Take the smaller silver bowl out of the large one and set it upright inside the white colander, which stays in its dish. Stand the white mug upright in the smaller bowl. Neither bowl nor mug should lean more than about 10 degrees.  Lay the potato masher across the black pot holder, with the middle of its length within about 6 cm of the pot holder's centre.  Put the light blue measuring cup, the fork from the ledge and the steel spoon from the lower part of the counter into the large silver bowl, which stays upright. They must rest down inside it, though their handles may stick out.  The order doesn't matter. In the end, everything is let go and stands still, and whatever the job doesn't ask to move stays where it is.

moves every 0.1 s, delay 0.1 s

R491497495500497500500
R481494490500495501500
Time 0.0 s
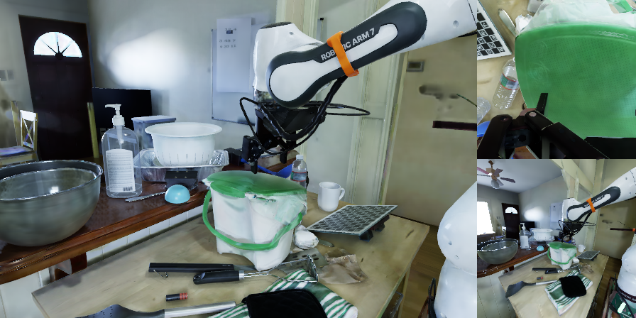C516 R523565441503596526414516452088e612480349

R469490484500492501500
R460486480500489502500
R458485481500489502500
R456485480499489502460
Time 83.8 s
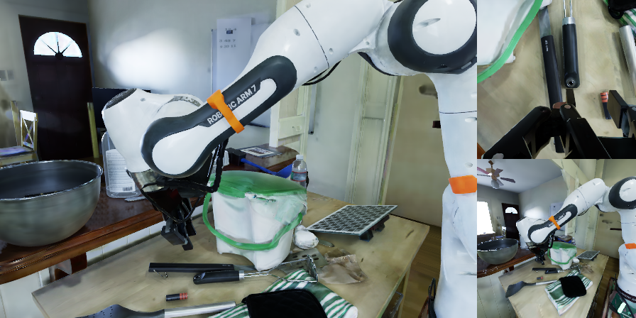C516 R478599406530592526497528404040e567489374

R515524514504495498500
R511519513504496499500
R507516512504497500500
R505514511503497500500
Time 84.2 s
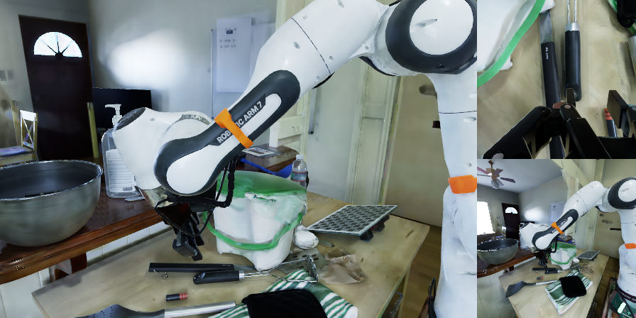C516 R482605408531591527501528404040e567490374

R503512511503498501500
R503511512503498501500
R502510512503498501500
R502510512504498501500
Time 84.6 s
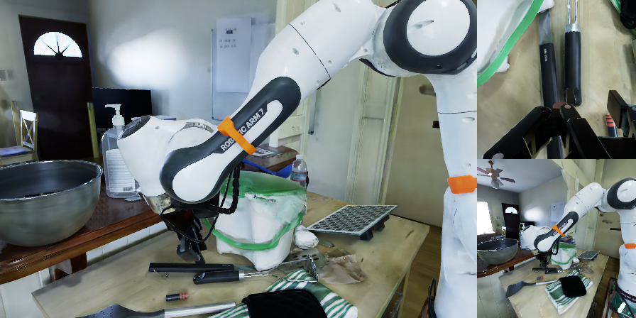C516 R483609409531591527501528404040e567490375

R502510511504498500500
R502508510503498500500
R501505509503499501500
R499503510503499501500
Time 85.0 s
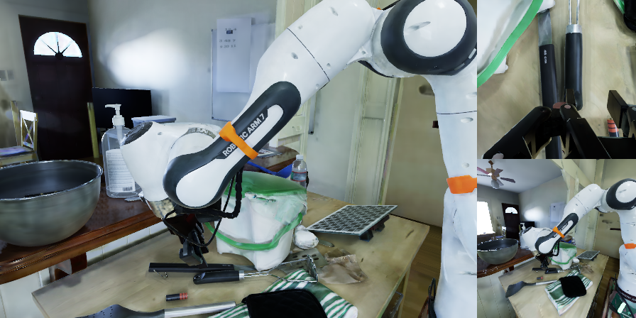C516 R484611409531591527502528404040e566490375

R499501509503499501500
R499500509504499501500
R499500509504499501500
R499501507503499501500
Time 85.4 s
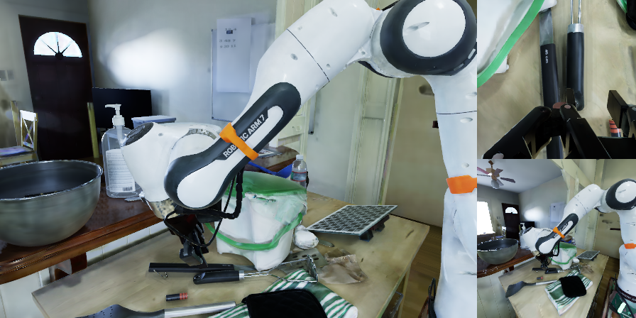C516 R483611411530591529503529404040e566490375

R500501504
R500501502
hold
hold
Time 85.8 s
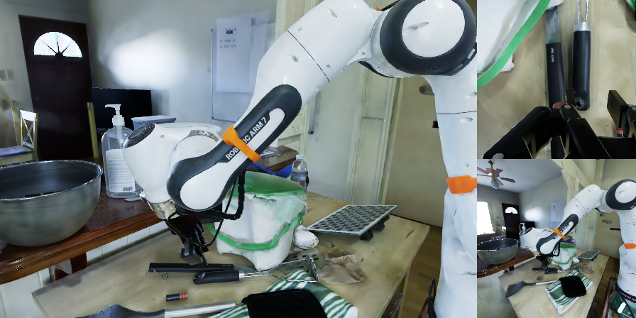C516 R483611412530591530504531405040e566490375

hold
hold
R502502500
R503505501
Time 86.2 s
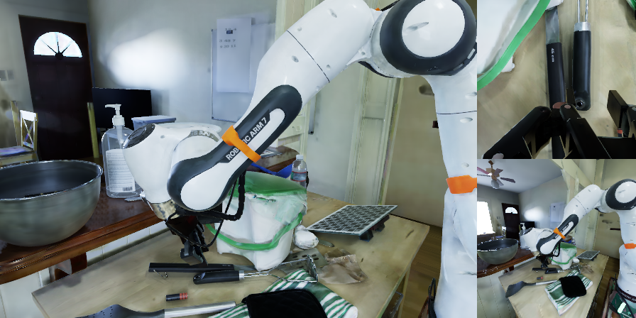C516 R483611412530591530503531405040e566490375

R506511503
R509515505
R511521507
R512525508
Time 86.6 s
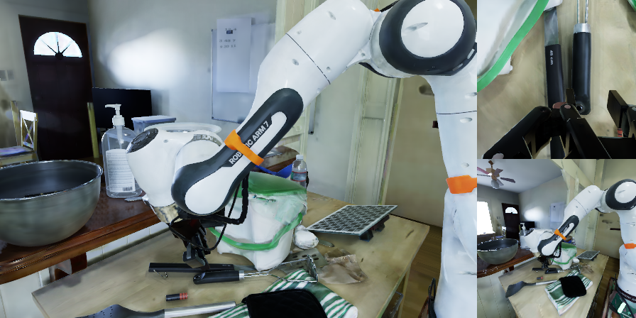C516 R485615413529591531503531405040e566490376

R511525508
R510525508
R508522507
R507519507
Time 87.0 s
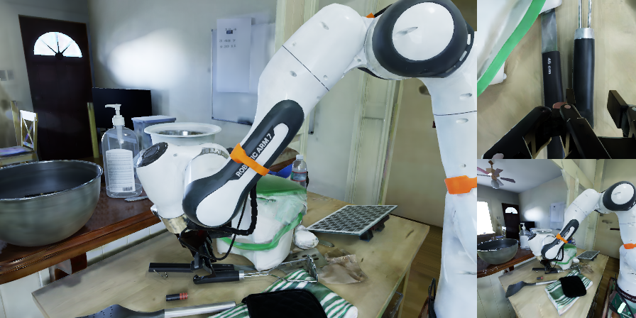C516 R489622415530591530503531405040e565491377

R505516506
R504514506
R503512505
R502510504
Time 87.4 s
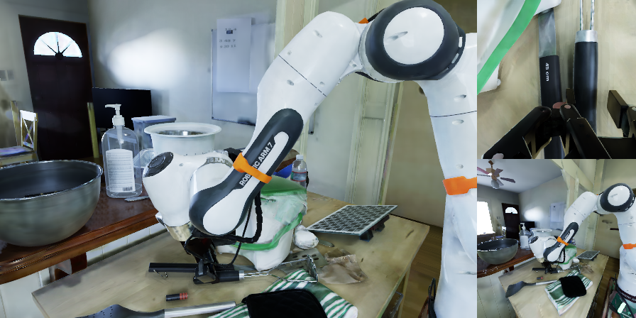C516 R490626416530591530503531405040e564492379

R502508504
R501506503
R501504503
R500503503
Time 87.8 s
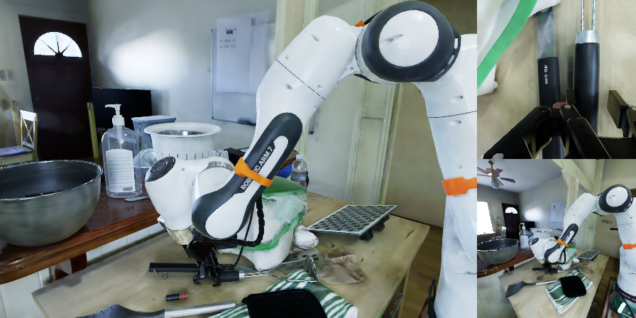C516 R491628417530591530503531405040e563493379

R500502503500500500460
R500502502500500500460
R500502502500500500463
R500502501500500500472
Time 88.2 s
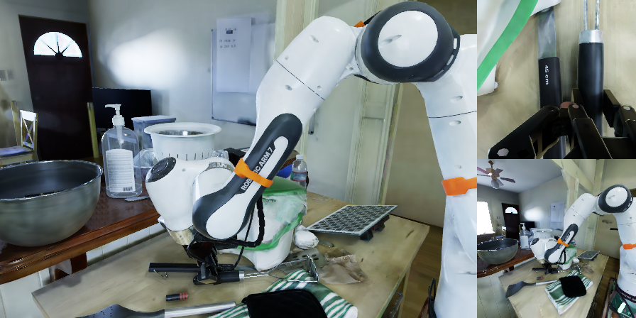C516 R491629417529591531503531405027e563493379

R500502501500500500472
R500502501500500500472
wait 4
R500497501500500499490
R500493500500500497490
R501485498500500496490
R501477496500499495490
R502471491500498495490
R502466486500497495490
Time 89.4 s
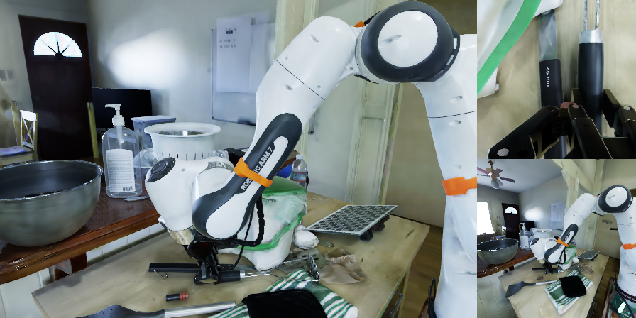C516 R492628417531590531503531405027e563493379

R502468486499497496490
R502472488499498497490
R503477491499498497490
R504481492498499497490
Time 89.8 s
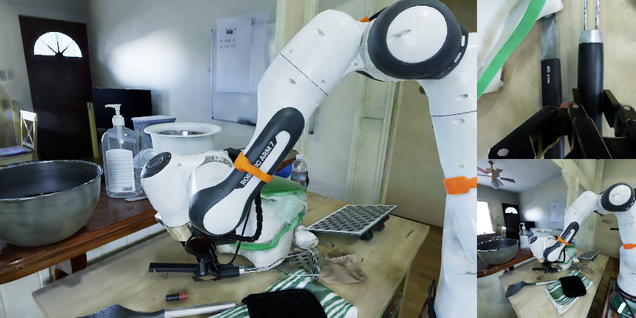C516 R491624416531589532505532406027e565492378

R504483492498499497490
R504484492498499497490
R503485493498499497490
R501488494
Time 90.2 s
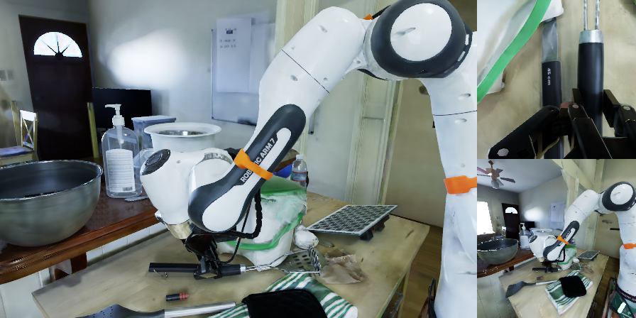C516 R492621415533589532506531405027e566491377

R500493497
hold
R499502501
R499504501
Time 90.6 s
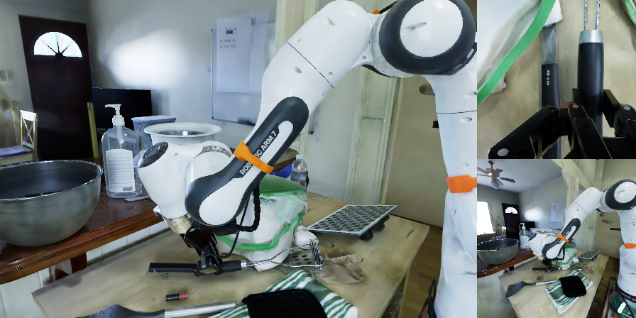C516 R492619413533589531507531405027e567490376

R499504501
R499504501
R499504501
R499503502
R498503502
R498501502
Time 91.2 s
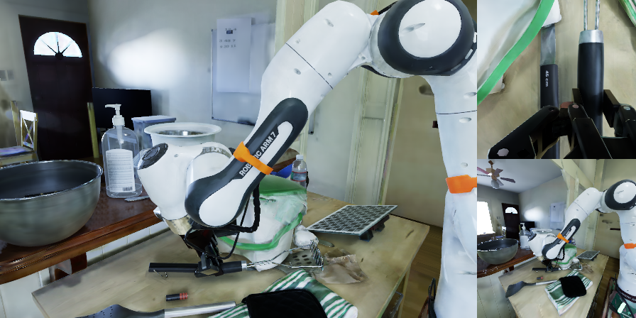C516 R492620413534589531507530405027e566490376

R498501502
hold
hold
hold
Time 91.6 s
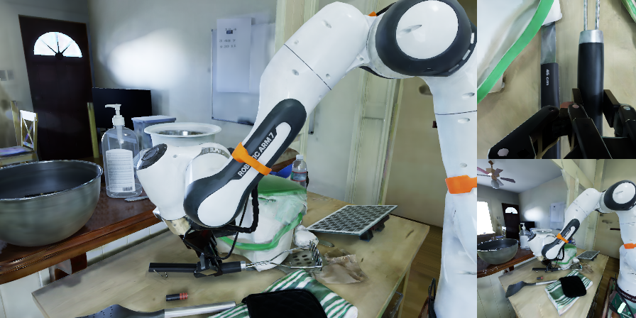C516 R492620414534589531507530405027e566491377

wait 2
R503497491500498501490
R507495483500496502490
R512491470500493502490
R518487459500490503490
R520485460500490504490
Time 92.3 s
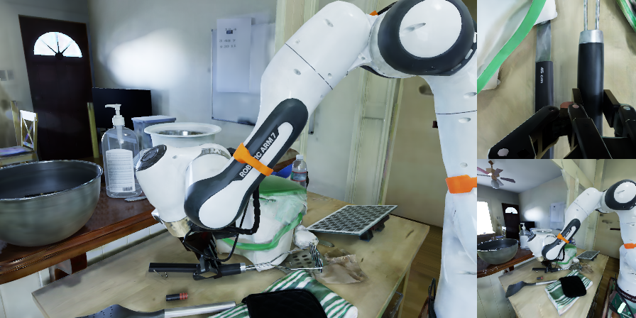C516 R492619409532589531511529405027e568489375

R523483457501489504490
R526482457500489505490
R527483456500489505490
R528484454500489505490
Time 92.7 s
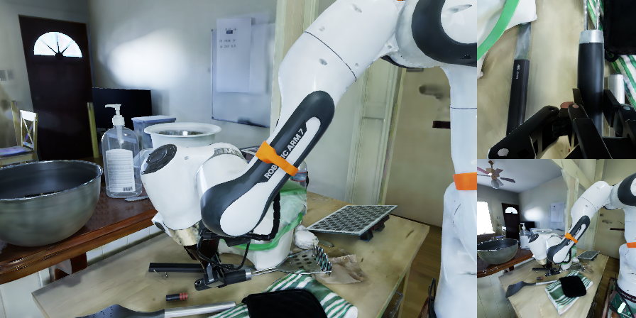C516 R496616396527590534519530407027e575485370

R529485453500488505490
R528486454500488504490
R528491455500488504490
R528495457499488504490
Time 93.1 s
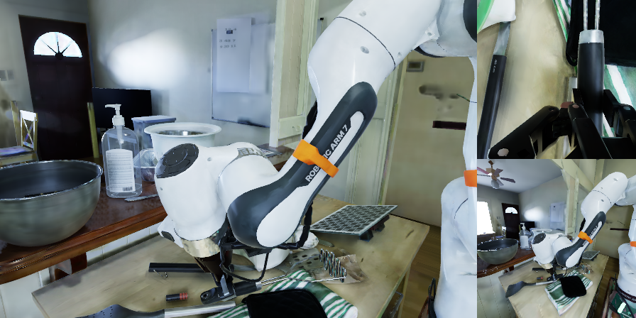C516 R501613383520591537528530409027e583482364

R524504465499490504490
R521511474499492504490
R516517485500495503490
R512521492500497503490
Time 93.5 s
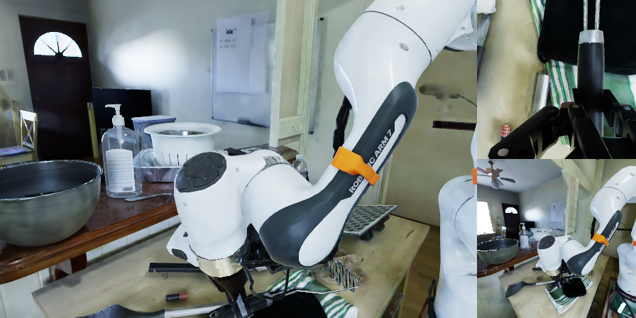C516 R505615373516592537536530412027e588481361

R508520497
R504520499
R503517500
R502514501
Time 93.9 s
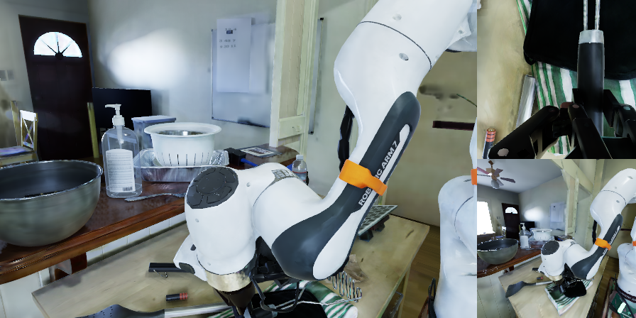C516 R507620372515592537537529412027e587481361

R502510501
R501506502
R501503502502500502515
R501502503502500502515
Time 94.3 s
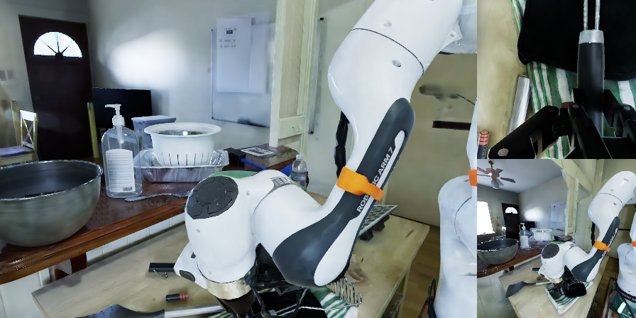C516 R507622372515592536537529412027e585481362

R501502503502500502515
R501502503502500502507
R501502502
R502502500
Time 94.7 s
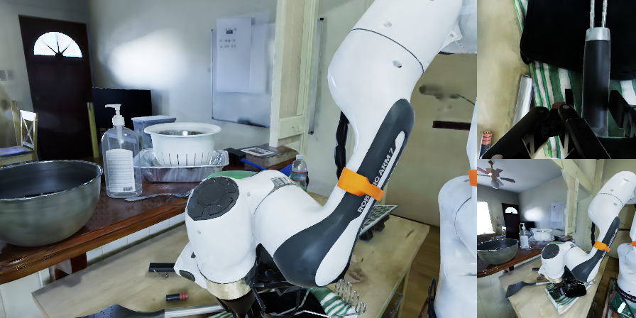C516 R507622372514591538536531412042e585481362

R502502500
R502502500
hold
hold
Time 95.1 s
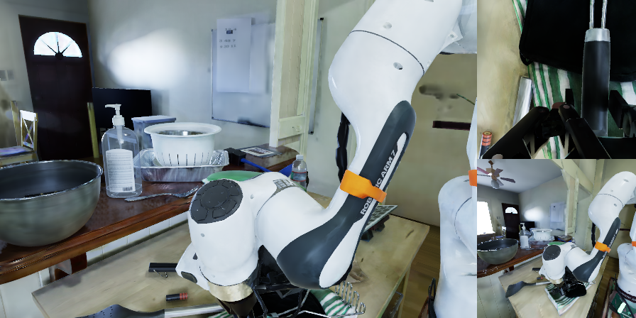C516 R507623372514591538536531412042e585481362

hold
R499493498
R499487496
R498476494
R498466492
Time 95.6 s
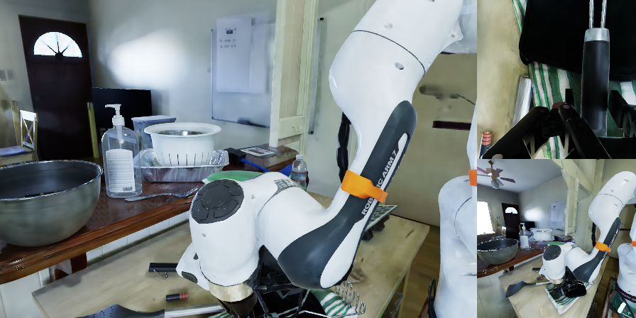C516 R507622372512592538536532412042e587481361

R503455492499501500500
R506447492498501500500
R513450497497502500500
R519455501497503501500
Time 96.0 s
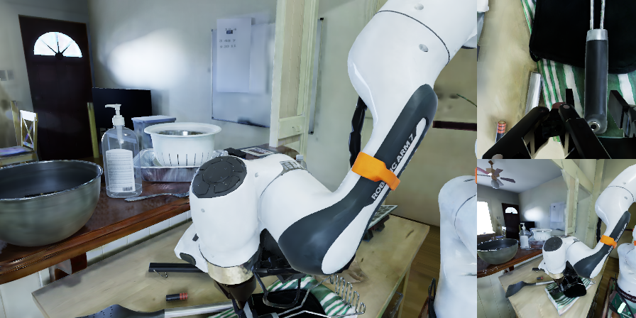C516 R506611371511592538533533411042e595480359

R518470501497502500500
R517482500497501499500
R514492498497500497500
R511496496497500496500
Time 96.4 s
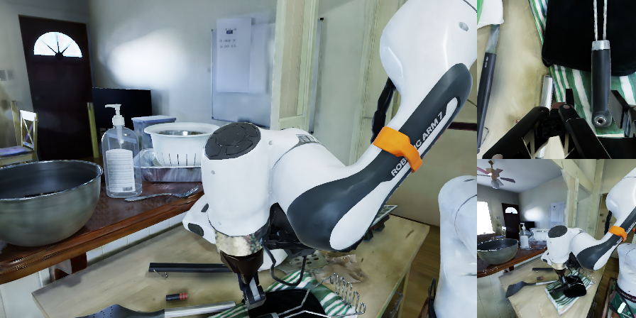C516 R509604373509592538530534411042e603479356

R508497495497499496500
R507497494497499497500
R505497495497499498500
R503496496
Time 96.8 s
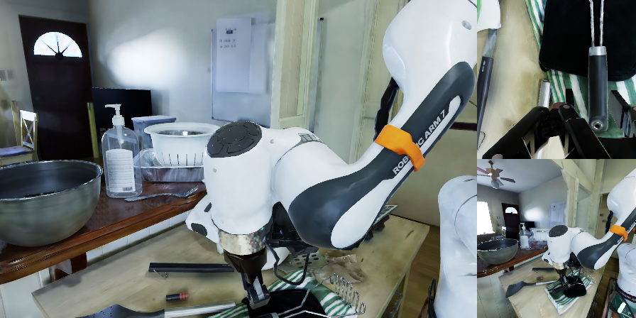C516 R510604372511593536531531410042e604479356

R502497498
R501498499
hold
hold
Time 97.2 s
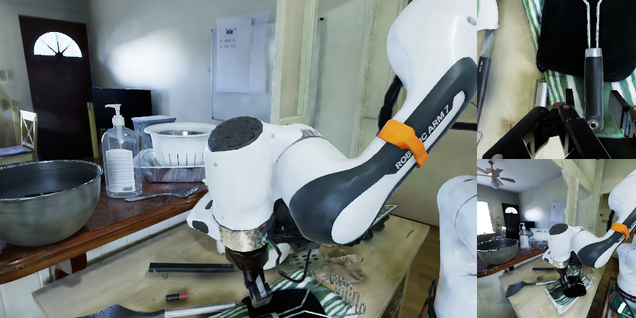C516 R511603371511593535531530410042e606479356

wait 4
R507500507499502501500
R514498514499504502500
R524496523497507504500
R531494530497508506500
